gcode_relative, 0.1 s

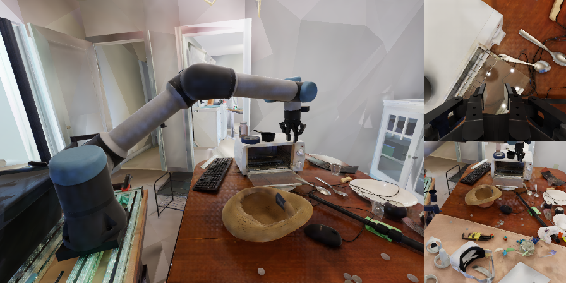R 846 252 241, 10 3 -99, 37 -93 1, 27. Camera 230 -480 492, 23 93 -27, 97 -26 -5

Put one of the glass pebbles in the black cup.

G91 G1 X0.7 Y-16.8 Z-6.3 A0.0 B0.1 C-1.1 S27.0
